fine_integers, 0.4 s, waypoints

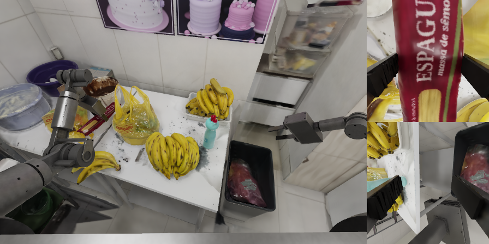R 581 -450 131, 36 59 -72, -18 -71 -68, 65. L 730 455 103, 17 -11 -98, -49 -87 1, 73. Base. Camera 61 -1 807, 66 0 -75, -1 -100 0
58135,-45034,13094,-23735,3930,-3554,6513,73035,45458,10255,29696,-7717,3025,7291,0,0,0

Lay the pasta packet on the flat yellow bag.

58138,-45039,13081,-23746,3919,-3549,6465,71778,45675,19512,29828,-7352,3065,6300,0,0,0
